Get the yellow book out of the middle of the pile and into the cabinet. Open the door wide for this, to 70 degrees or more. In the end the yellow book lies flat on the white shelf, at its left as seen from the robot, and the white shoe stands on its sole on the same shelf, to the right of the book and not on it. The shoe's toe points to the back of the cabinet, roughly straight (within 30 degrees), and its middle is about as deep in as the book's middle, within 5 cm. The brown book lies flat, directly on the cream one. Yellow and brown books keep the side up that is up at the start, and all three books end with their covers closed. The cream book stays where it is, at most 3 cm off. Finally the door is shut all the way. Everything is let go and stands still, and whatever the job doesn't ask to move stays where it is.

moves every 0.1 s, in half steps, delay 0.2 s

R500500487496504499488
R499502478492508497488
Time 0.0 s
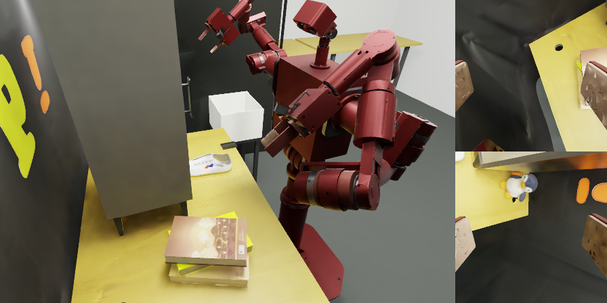C534 R473581586429565473440424476074e521573662 L517579373428565475502538592074e555582344

R501502449486516493495
R502502424478524490500
R503504397473530486500
R504504378469536485500e501364413
R504504372469536485500e505364391
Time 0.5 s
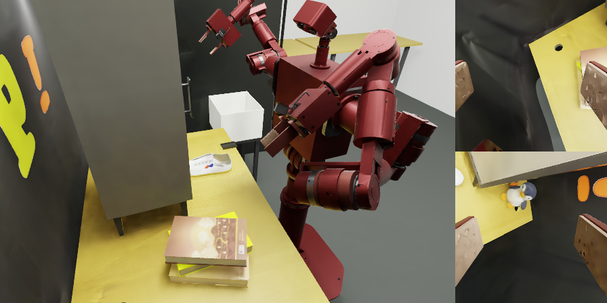C534 R474580568429565474432427502063e520557652 L517579373428565475502538592074e555582344

R504504372467536484500
R504504370467536484500
R504504370467538484500
R504504370467538484500
R504504372467538486500
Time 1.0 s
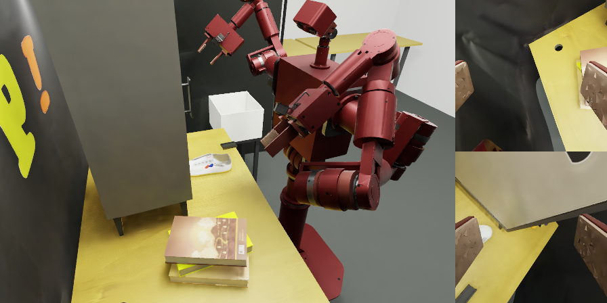C534 R476581533431569476430446547063e519529621 L517579373428565475502538592074e555582344

R504502370467538486500
R502502369466538483500
R502504371466538483500
R503504374467538486500
R503502393472532488500
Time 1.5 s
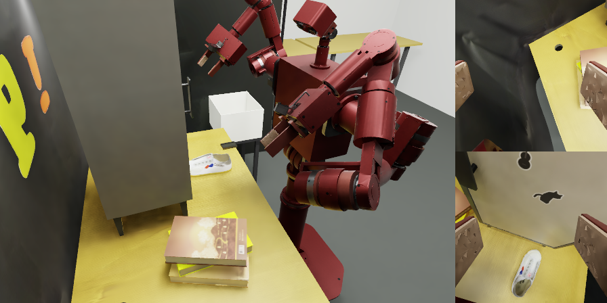C534 R478581497434572477448479583063e520520586 L517579373428565475502538592074e555582344

R501502409476526489500
R498500440483518494500
R498502465491512497500
R496500488496506499500
R496498501
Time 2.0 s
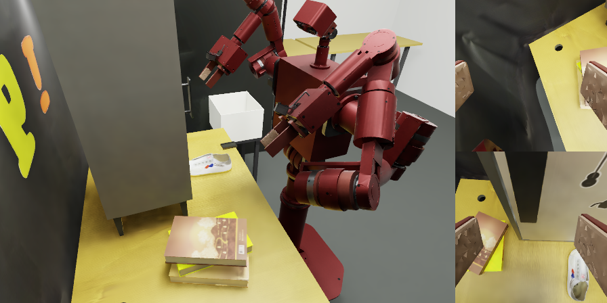C534 R479582476436573476465500594063e521521565 L517579373428565475502538592074e555582344

R494496504
R494496504
R494496504
R496498505
R497498503
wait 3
R486504497501502498500
R473508492
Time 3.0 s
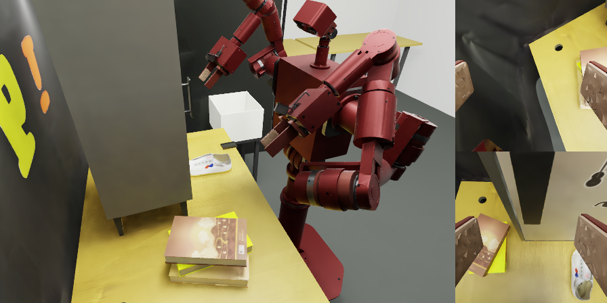C534 R479582476436573477465500594063e520522563 L517579373428565475502538592074e555582344

R452514485502502494500
R435520479503502492500
R444518484500502494500
R464514489e462522486
R483506494501500498460e476514491
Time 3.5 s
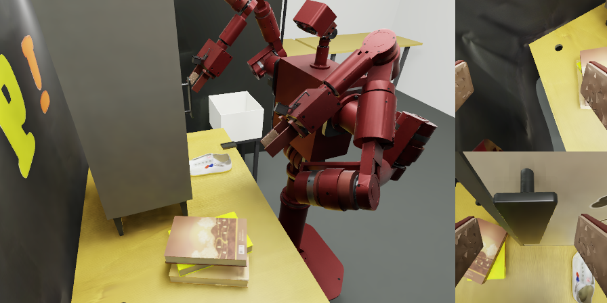C534 R466586472439576479467500595063e513526559 L517579373428565475502538592074e555582344

R494502498501500498460
R500500500500500500462
R500500500500500500470
R500500500500500500471
R500500500500500500471
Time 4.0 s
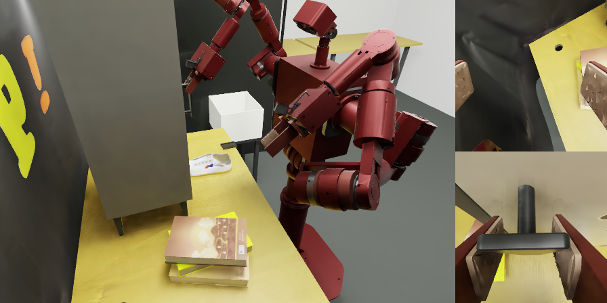C534 R464587471440577479467500594030e509528559 L517579373428565475502538592074e555582344

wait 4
R511500504500496500490
R522500510500492500490
R548500526500480500490
R569498538500470500490
R586498556500462500490
R598498571500456500490
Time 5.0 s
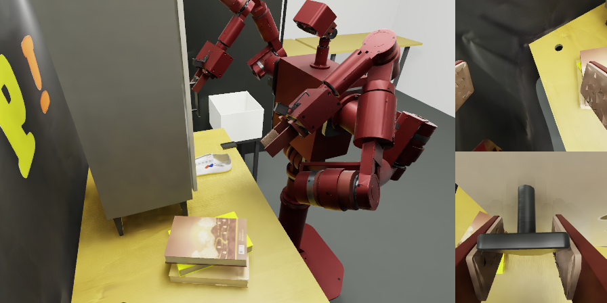C534 R473587476443577471455500589030e510526570 L517579373428565475502538592074e555582344

R595498583500454500490
R588498591500454500490
R579496601500454500490
R573498605500454500490
R560498611497452501490
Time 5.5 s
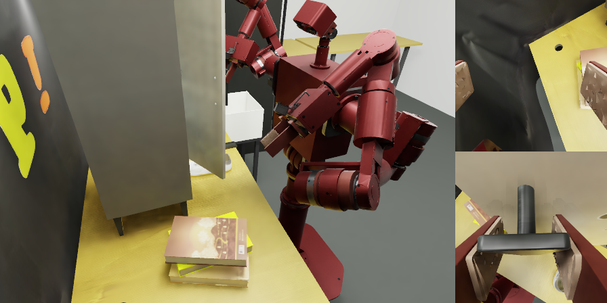C534 R497587499460577451423500564030e508528604 L517579373428565475502538592074e555582344

R552496614497452501490
R542496619498454499490
R533498622498454499490
R521498624498454499490
R512498626499454497490e531624598
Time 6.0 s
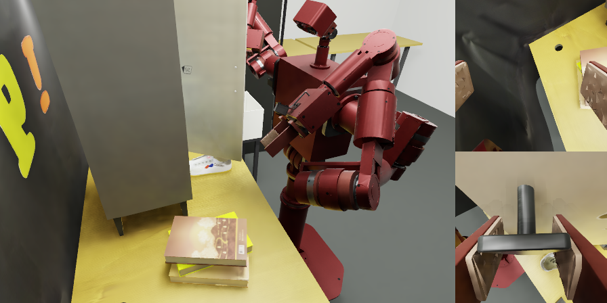C534 R510587531483577438403499525031e505551639 L517579373428565475502538592074e555582344

R500498623499454497490e540612578
R494498623498456499490
R487498602498464499490
R485498584499470497490
R485498565499474497490
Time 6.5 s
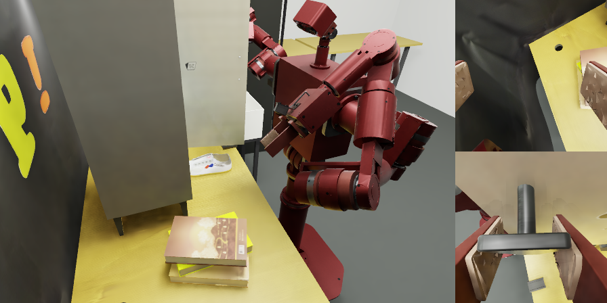C534 R509587562509577437401499485031e511577659 L517579373428565475502538592074e555582344

R485498554498478499490
R488498540498484499490
R491498531500488500490
R497498514500492500490
hold
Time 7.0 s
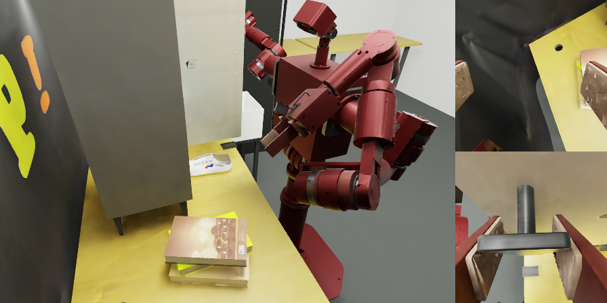C534 R504587575520577439405500469030e513583661 L517579373428565475502538592074e555582344

hold
hold
R502498501500498500531
R502498501500498500531
R502498501498498499519
hold
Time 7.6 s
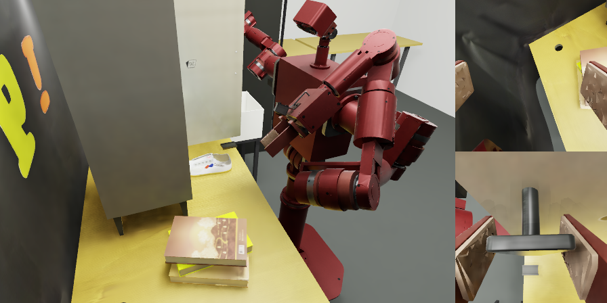C534 R505586576521577439406500467061e512583661 L517579373428565475502538592074e555582344

hold
hold
R496498511
R490494522
R482496544499498504500
R476496561
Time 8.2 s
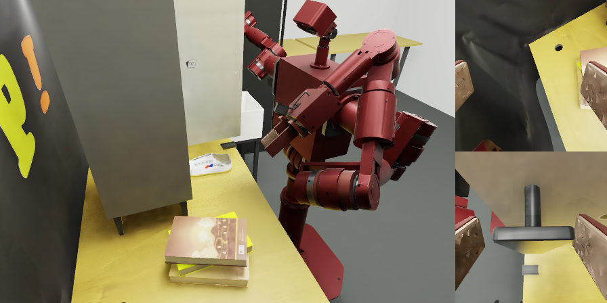C534 R504585580521576439406499465060e514584662 L517579373428565475502538592074e555582344

R471520556499498502500
R470544542499496504500
R470580530501498503492
R470608519503500503492
R475626506503502503500
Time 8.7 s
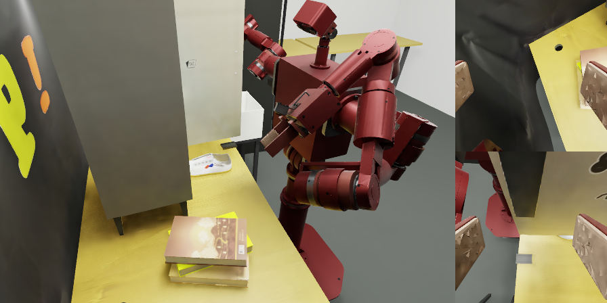C534 R497594591520577439407495463056e519591664 L517579373428565475502538592074e555582344

R480634497502502505500
R488636493502502505500
R493634491502504505500
R497636490502506507500
R502636490503506510500
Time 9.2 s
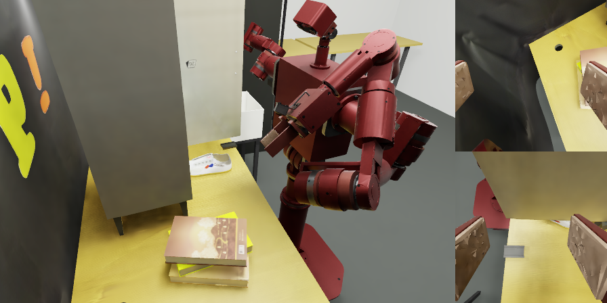C534 R491628590515580441407490464053e532603668 L517579373428565475502538592074e555582344

R509636493503506510500
R515636495502506511500
R523634495503508516500e585562488
R530632498503510516500e597574478
R535628498501512520500
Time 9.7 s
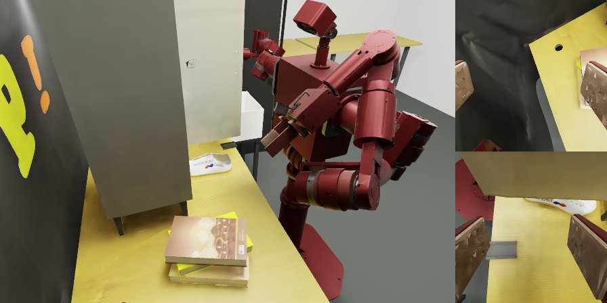C534 R494665588502582443407481469053e553614667 L517579373428565475502538592074e555582344

R542628500503514520500
R554624498505518523500
R559622496506520525500
R569608486509526529500
R576594478511532529500
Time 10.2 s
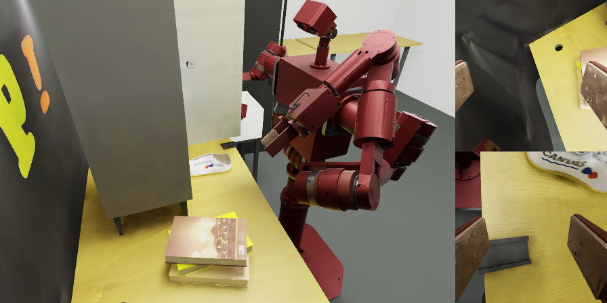C534 R505699588476582448410461479053e587628649 L517579373428565475502538592074e555582344

R572568466509540527500
R562548457508546526500
R543522445499550521500
R529504442492556516500
R510484444484560515500
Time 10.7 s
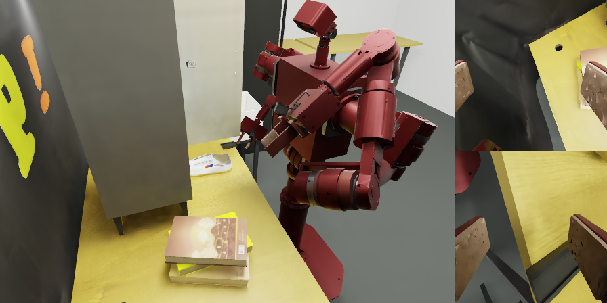C534 R521715579441575469420440506053e621625616 L517579373428565475502538592074e555582344

R501474443474562514500e476522579
R492470446469560516500e479546535
R479466446468556518500
R469468451463556519500
R463470455460556517500
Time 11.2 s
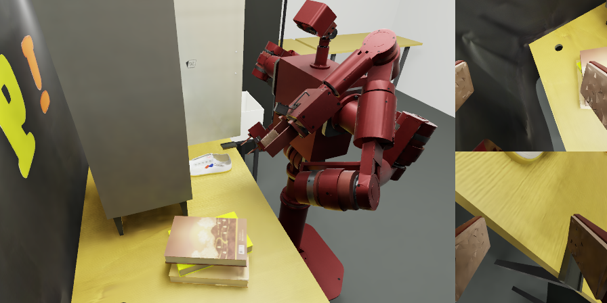C534 R520709565420560493448439560053e622627610 L517579373428565475502538592074e555582344

R457472459459554519500
R454474462456556520500
R449476465456554522500
R444478467454552522500
R446484472461544520500
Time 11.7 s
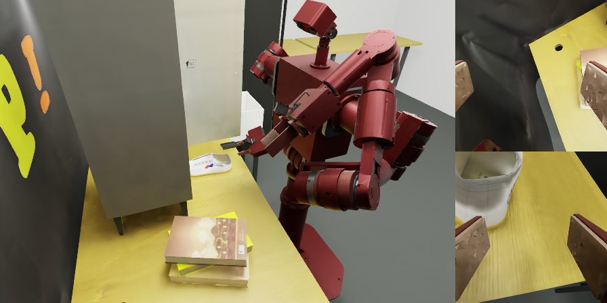C534 R509702555413546517500466594053e619643592 L517579373428565475502538592074e555582344

R453488477469536516500
R467492484479524512500
R481494489487516508500e467538490
R493500495493508502500e478528507
R496500499
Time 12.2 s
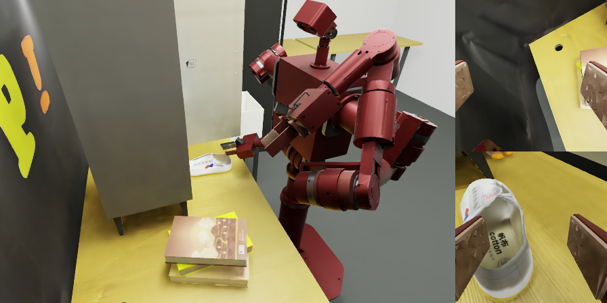C534 R498699550414541531531494595053e612654577 L517579373428565475502538592074e555582344

R500500500
hold
hold
R493508502501498498487 L494508498504502501490
R484516503499498496487 L488516498509504503490
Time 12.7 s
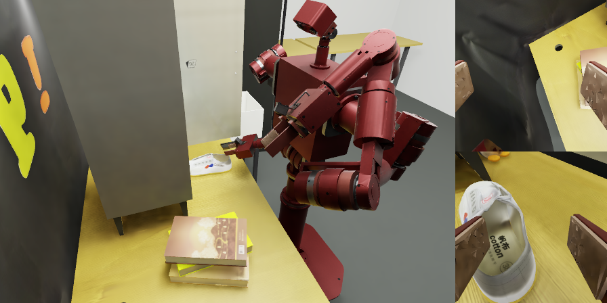C534 R498699550414541531532495595053e609657577 L517579373428565475502538592074e556584342

R471526504496498492500 L475534493519508505500e542556455
R461534507495498490500e468532501 L465550490529512508500e553590447
R461534509497500490500e461538507 L464574483540512508500
R462530510498500495500 L460594486549514507500
R471522509497500497500 L470608489554512503500
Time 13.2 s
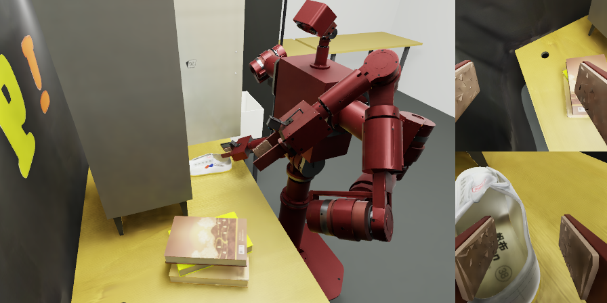C534 R490707552417548529530494595041e604661577 L509592371422563499510514599066e567607336

R480516508 L477616492556510499500
R490508505499500497460e478520513 L486624497557508495500
R496502501501500498460e480520520 L492630499558508491500
R498500499500500500485 L499630504559506489500
R500500500500500500490 L502632507560504487500
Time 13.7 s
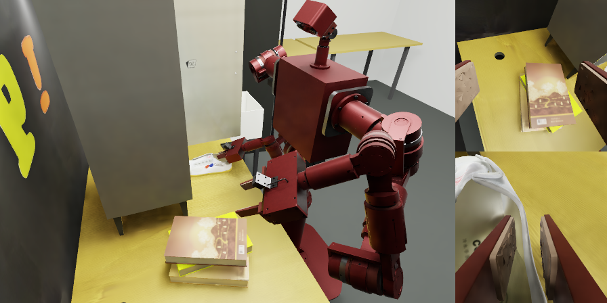C534 R486710553418550528530494595012e599666579 L504622369425555537518463591066e585646341

R500500500500500500490 L507632511556504486500
R500500500500500500490e486512514 L510630514554504485500
Re483514517 L511628517554504485500
L513628517554504485500
R503486497499498502490 L516626521552504485500
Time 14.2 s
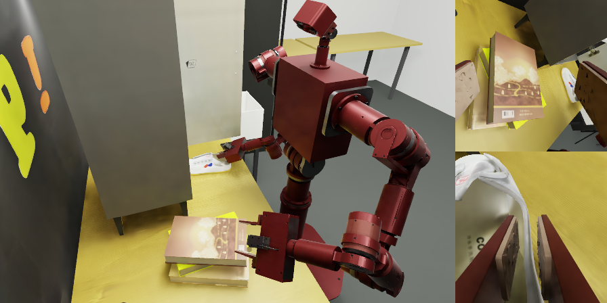C534 R486710553418550528530494595012e598667581 L506652372432539561515425565066e600668356

R506472494500496506490 L520624522550504484500
R511440487499488515490 L521622525548504483500
R518414481501478520490 L522618527549506482500
R515396476501472526490 L520600526541504485500
R509388474499470532490 L517584523534502487500
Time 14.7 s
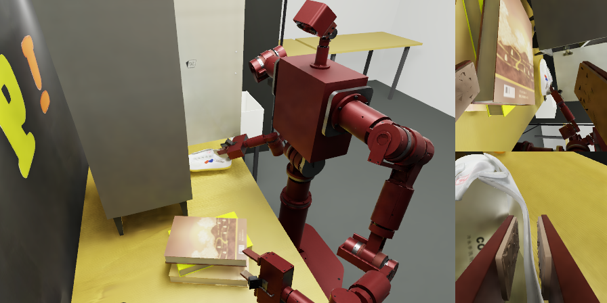C534 R488698550412542521522497598012e599666588 L510685377439516577504403523066e606677369

R499384474497470533490 L512556515522502491500
R494384475497472533490 L507532509515502495500
R491392478497476531490 L502512505507502498500
R490400480498478529490e483502543
R495432485499484521490e493498525
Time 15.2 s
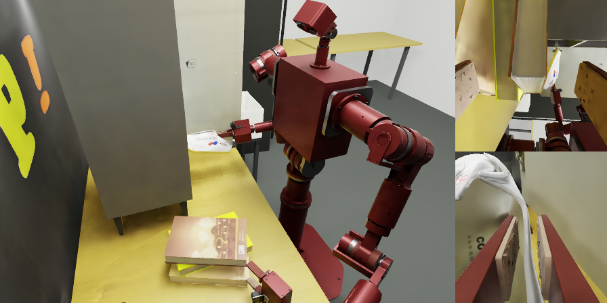C534 R487668543401515496496501600012e599665605 L514699381441506580496400504066e605678372

R498458493500492513490
R501482498
hold
hold
hold
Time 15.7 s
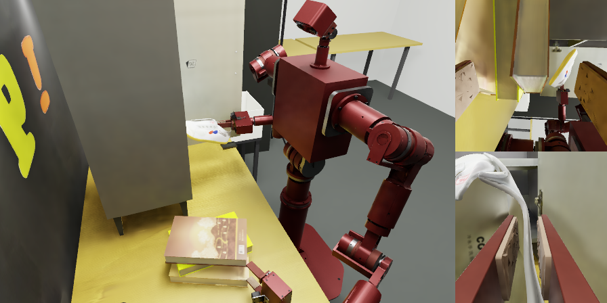C534 R486657541401504488488500599012e597665609 L514699381441506580496400504066e605678372

R497494497497500501490e493504502
R487470489492498510490e491510490
R474438478486496521490e483518477
R467410469481494529490e476528460
R463388461477492534490e468532446
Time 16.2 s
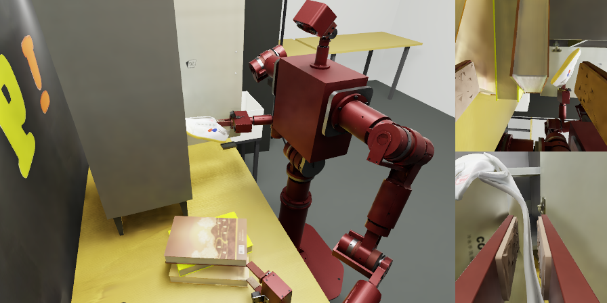C534 R483651538401495487486505599012e594667605 L514699381441506581496400504066e605678372

R464374457476488538490e462536435
R468368454477486541490e454536428
R468370452482486538490e446534419
R470376453484484533490e442530413
R469386455486484527490e440522413
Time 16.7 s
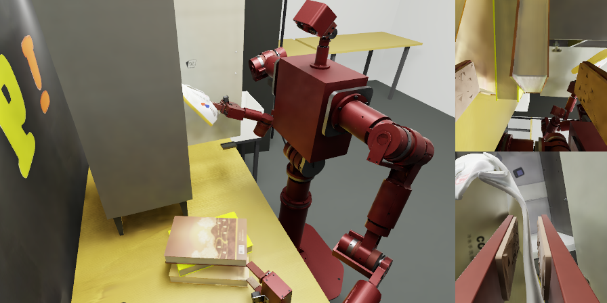C534 R473615525412457479468519593012e583676587 L514699381441506581496400504066e605678372

R464404459490488522490e438516412
R459420466493488514490e439508414
R454434475495490507490e442502420
R449448482496494501490e446496425
R448460490493496495490e452492432
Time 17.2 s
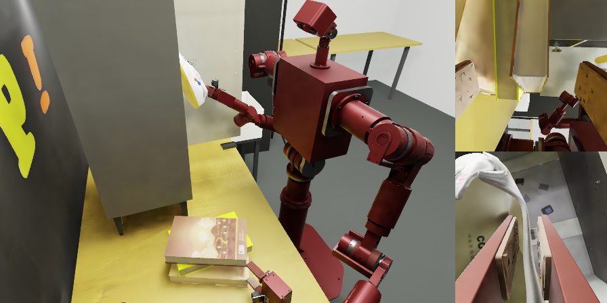C534 R463596516421445473456520587012e570679567 L514699381441506581496400504066e605678372

R453470496492496493490e459490443
R461478501494498494490e464490457
R471484502496500494490e474492472
R484490503e483496483
R497492501e493498495
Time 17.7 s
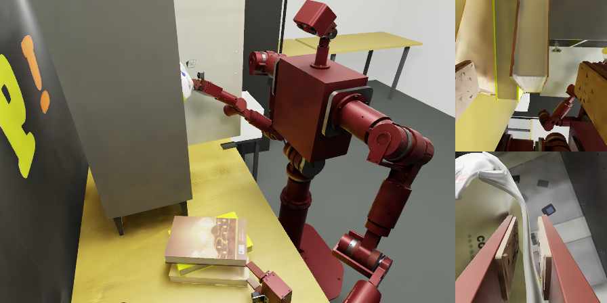C534 R451590514418449473455528585012e561677554 L514699381441506581496400504066e605678372

R503494499
R503494499
R504494499
R504494499
R502496501
hold
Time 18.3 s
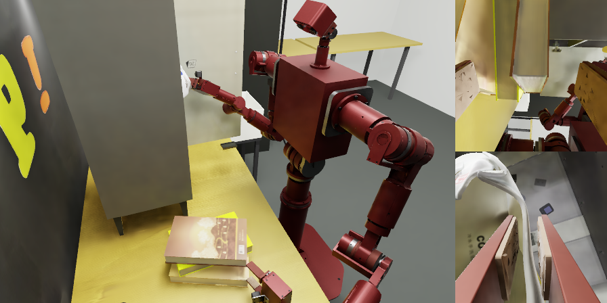C534 R450589515418449474456528585012e559676552 L514699381441506581496400504066e605678372

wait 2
R498500495e497500497
R492506482505498498490e489498494
R482512466513496494490e478498490
R472520454520496490490e467498484
R464528447526496488490e461496479
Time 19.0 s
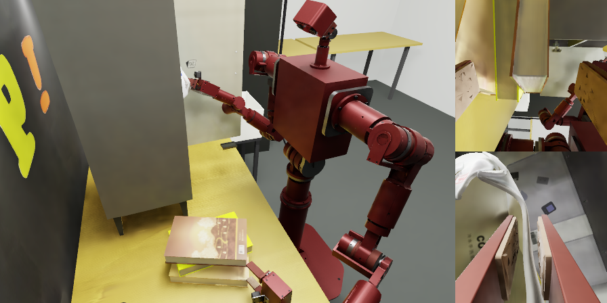C534 R449590511418452470454525585012e556676551 L514699381441506581496400504066e605678372

R455534443528498487490e453492477
R447542447530500483490e446490474
R442550456532504477490e440486472
R437554469533508474490e437480469
R435556485532512471490e433476467
